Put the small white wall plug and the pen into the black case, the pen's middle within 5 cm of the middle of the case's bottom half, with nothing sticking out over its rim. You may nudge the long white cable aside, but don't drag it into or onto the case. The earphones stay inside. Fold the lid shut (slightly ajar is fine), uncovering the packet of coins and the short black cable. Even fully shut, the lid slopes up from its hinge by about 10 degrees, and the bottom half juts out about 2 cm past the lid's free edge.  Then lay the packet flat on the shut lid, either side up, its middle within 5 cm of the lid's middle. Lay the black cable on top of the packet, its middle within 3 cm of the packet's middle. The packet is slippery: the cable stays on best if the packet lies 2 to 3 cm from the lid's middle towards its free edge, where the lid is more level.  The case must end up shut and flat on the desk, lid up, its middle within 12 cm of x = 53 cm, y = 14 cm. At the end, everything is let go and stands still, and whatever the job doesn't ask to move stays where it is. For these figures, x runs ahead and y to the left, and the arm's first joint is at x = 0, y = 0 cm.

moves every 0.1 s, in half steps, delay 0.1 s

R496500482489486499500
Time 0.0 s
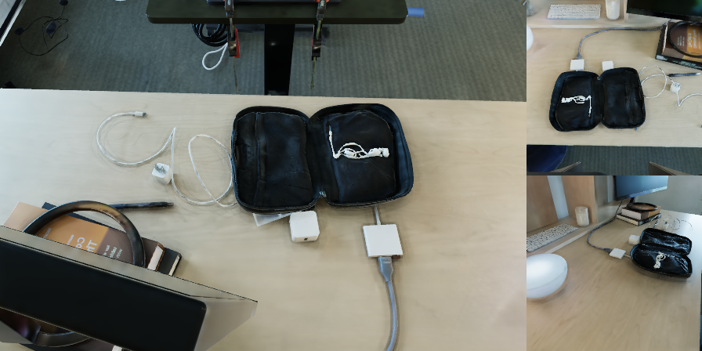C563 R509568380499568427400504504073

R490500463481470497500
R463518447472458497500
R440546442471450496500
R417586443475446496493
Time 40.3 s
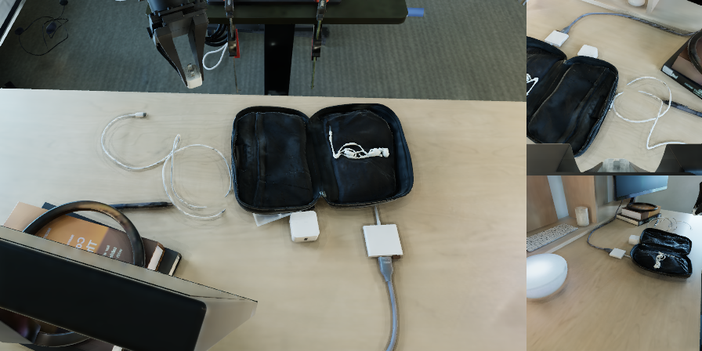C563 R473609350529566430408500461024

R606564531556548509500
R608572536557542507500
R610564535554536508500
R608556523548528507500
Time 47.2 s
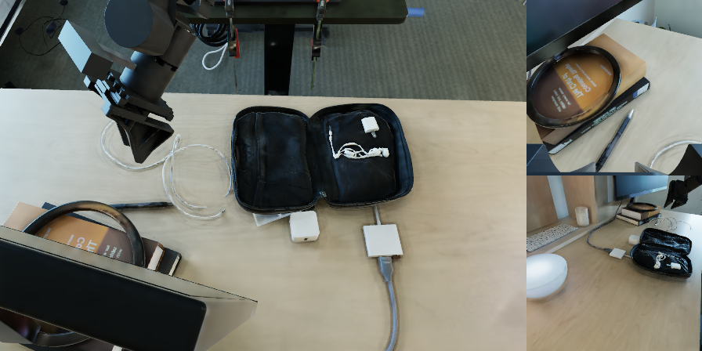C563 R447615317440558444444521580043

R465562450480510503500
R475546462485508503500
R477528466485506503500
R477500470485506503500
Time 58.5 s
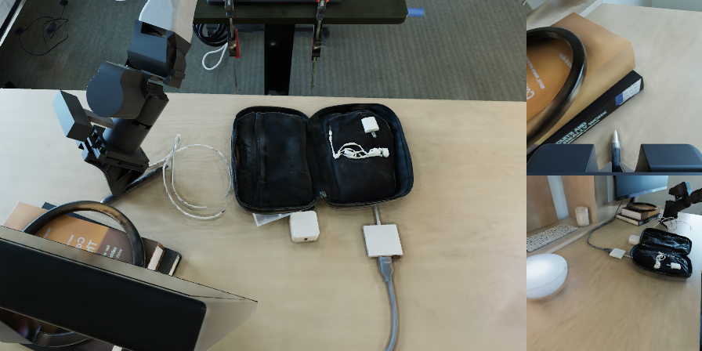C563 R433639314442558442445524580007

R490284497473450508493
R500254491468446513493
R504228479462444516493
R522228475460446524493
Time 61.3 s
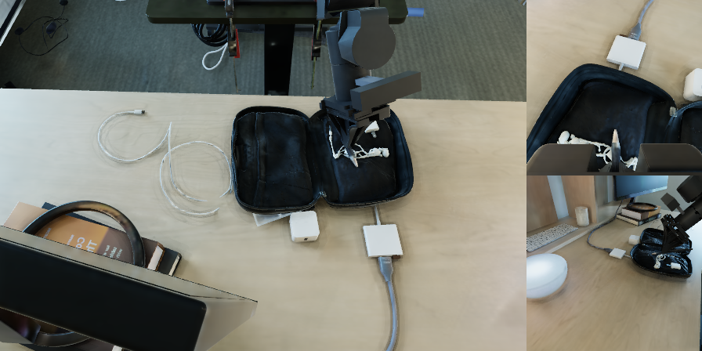C563 R539632332525577441407503465007

R536438417461498489493
R531432424464500488493
R530430430465500489493
R530428434467500490493
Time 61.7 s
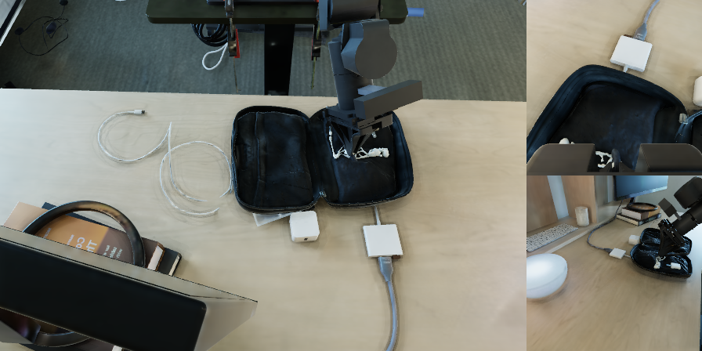C563 R540635330526575439407502464007

R529428436469500490493
R529428436470500489493
R528428438470500489494
R526430437470500489493
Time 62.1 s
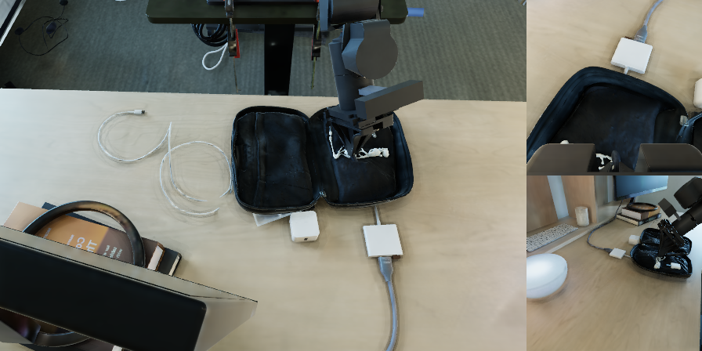C563 R541634330526574438407502463007

R522432441472500490494
R515440449475502491493
R508456463483502493494
R503472481491502495493
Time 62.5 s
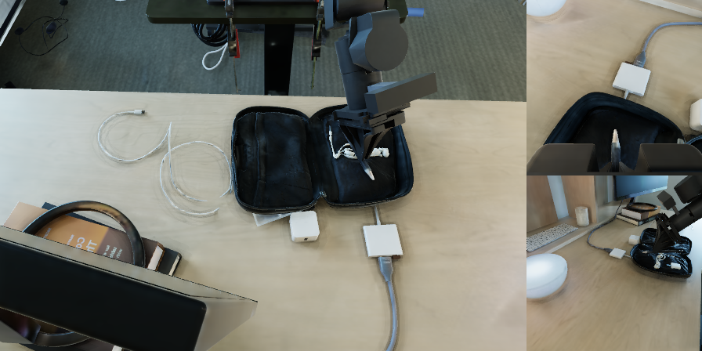C563 R544629324528568432407501463007

R502482492
R498490499
R499492502
R497492501
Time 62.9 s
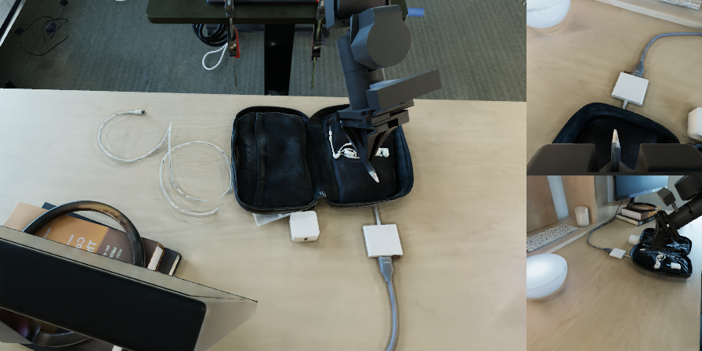C563 R544627322529565430407502464007

R497492501
R497492501
R497492501
R497492501
R497492501
R499492502
R499494502
R499494502
R492498498497520501494
R486502493496540500494
R486512497496552500494
R491524504496554500494
R498538512497542501494
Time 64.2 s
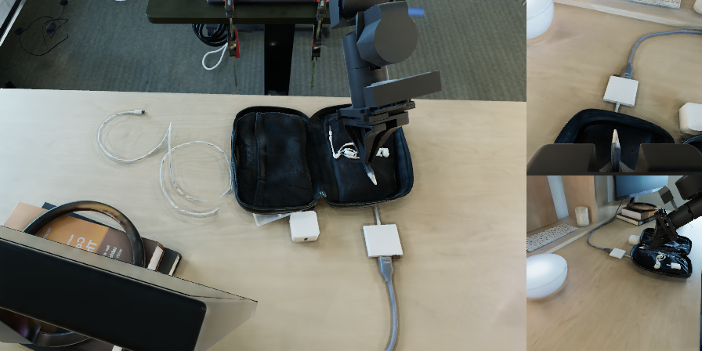C563 R544626321520564426403503477007

R501544512499532502494
R495546509501522503494
R489552508503516504494
R485556512504512505494
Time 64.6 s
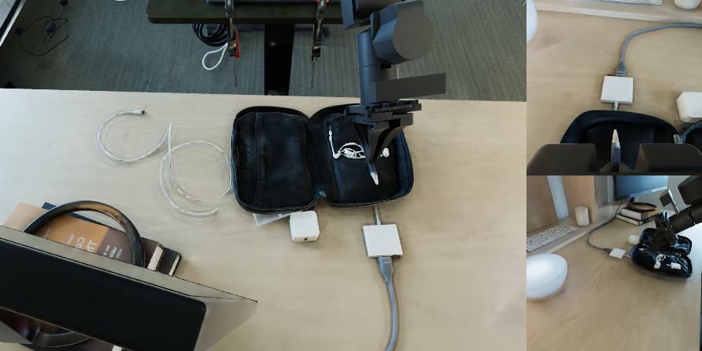C563 R546627322511563423401504489007

R485558515506508505494
R487560516508506506494
R486560518508506506494
R486560518508506506494
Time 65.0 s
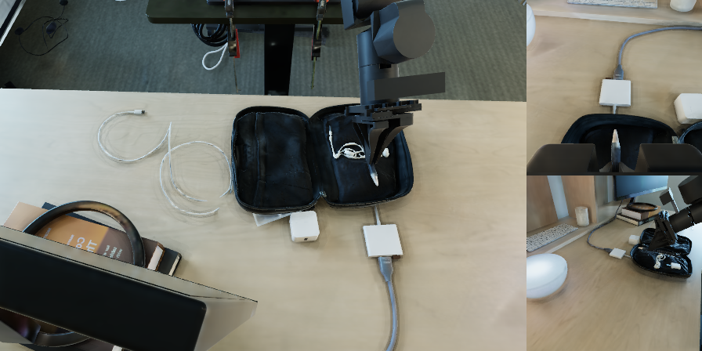C563 R546627321511562422401505490007

R488560519508506506494
R489558517508506506494
R493550514509504505494
R497532510507502504494
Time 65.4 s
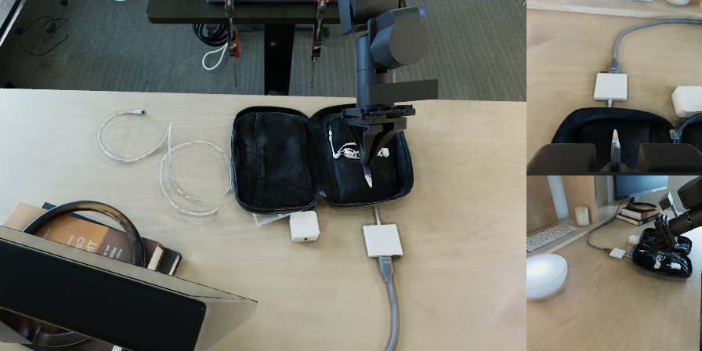C563 R544631323507563423400503493007

R502512505
R504498502
hold
hold
